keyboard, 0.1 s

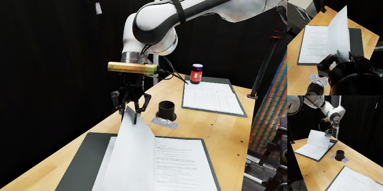R -50 323 403, -8 87 -49, -99 -4 9, 38. Camera 474, 0 50 87, 100 1 0

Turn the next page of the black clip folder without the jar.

> r11 w11 z29
